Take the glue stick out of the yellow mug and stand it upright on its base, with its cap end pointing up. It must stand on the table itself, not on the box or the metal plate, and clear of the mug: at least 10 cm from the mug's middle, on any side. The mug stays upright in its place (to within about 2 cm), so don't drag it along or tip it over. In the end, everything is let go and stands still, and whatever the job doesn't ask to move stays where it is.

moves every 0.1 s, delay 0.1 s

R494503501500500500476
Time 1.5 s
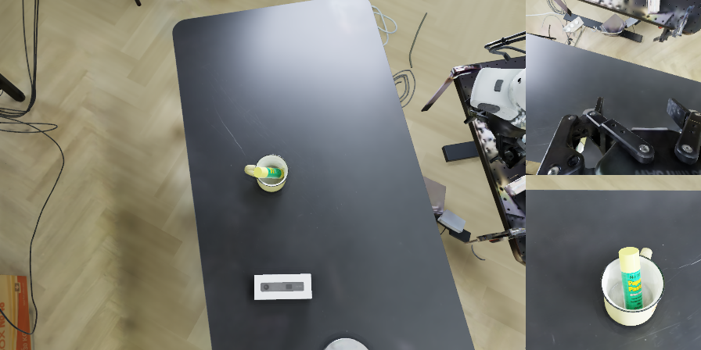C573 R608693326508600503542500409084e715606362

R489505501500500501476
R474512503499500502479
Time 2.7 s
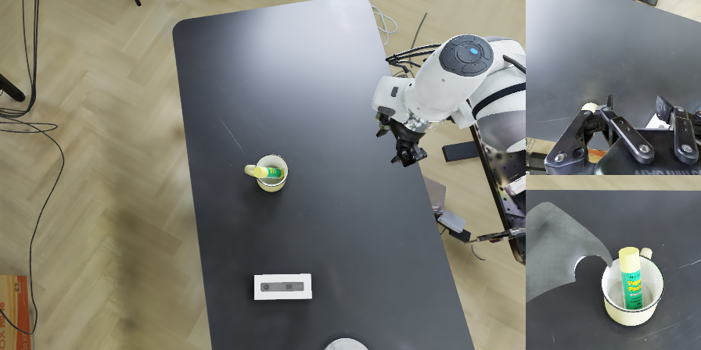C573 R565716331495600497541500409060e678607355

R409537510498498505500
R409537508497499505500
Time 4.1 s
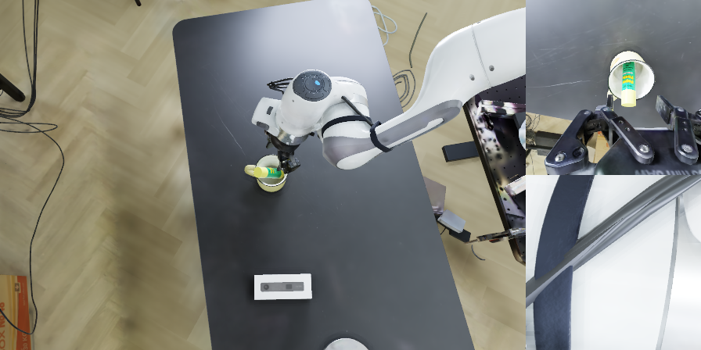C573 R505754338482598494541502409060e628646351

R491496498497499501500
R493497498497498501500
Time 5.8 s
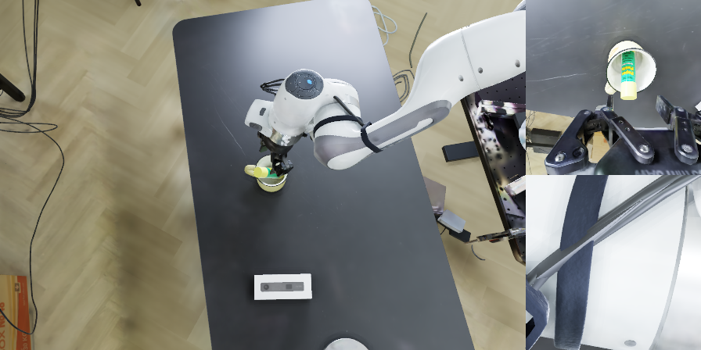C573 R501756336481597489541497409060e625652352

R484534492497502499500
R486532494
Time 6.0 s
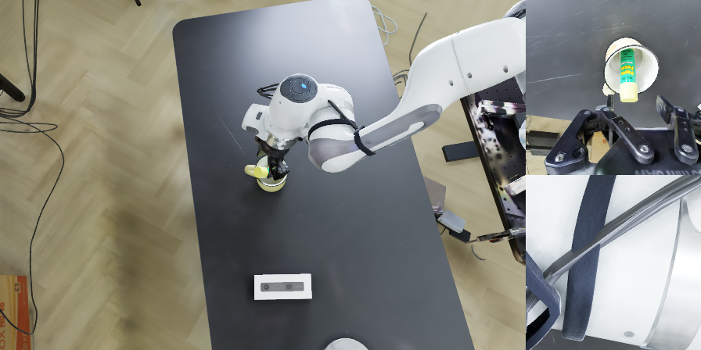C573 R499762334481597486541495409060e622658352

R489524495
R491516496
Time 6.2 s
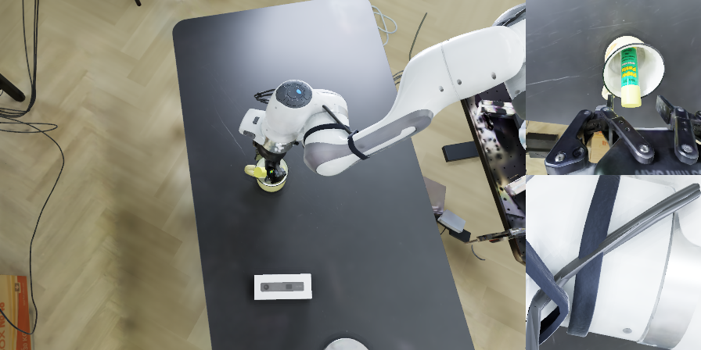C573 R497767334482597486540494409060e621662352

R494507497
R496502498
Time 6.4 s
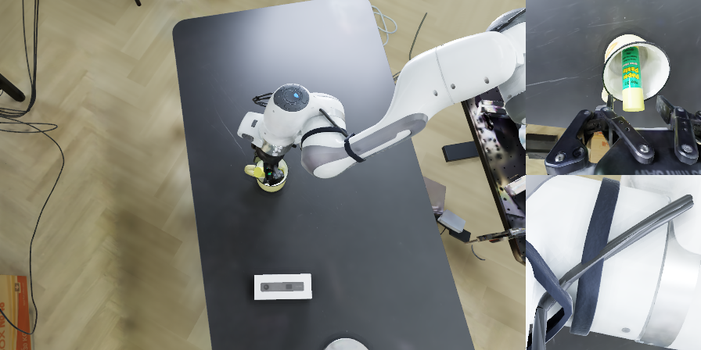C573 R496769333481597486541494409060e620665352

R498499499
R499499499
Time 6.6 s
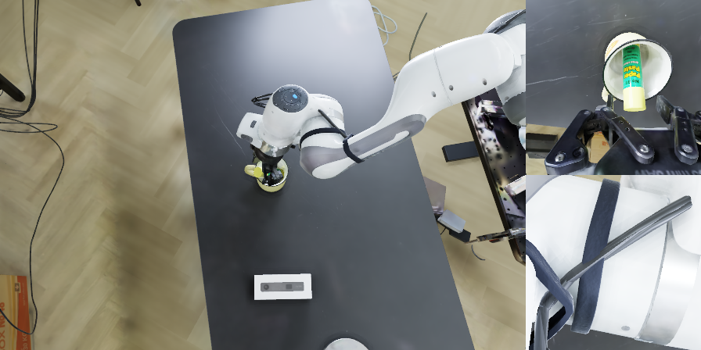C573 R496769333481597486541494409060e620665352

hold
hold
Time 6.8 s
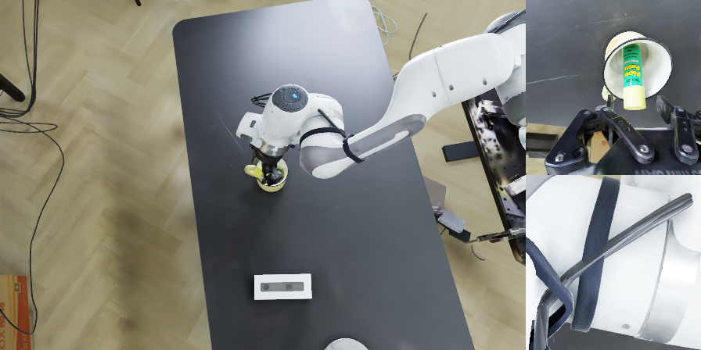C573 R496769333481597486541494409060e620665352

hold
hold
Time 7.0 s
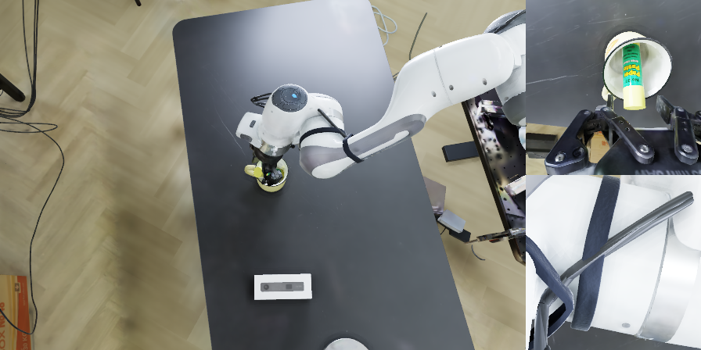C573 R496769333481597486541494409060e620666352

hold
hold
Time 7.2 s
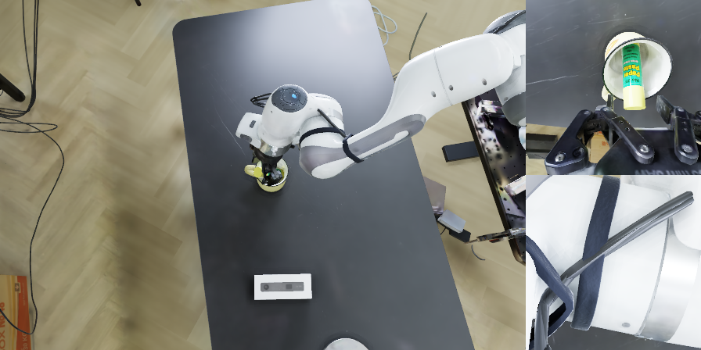C573 R496769333482597485540494409060e620666352

hold
hold
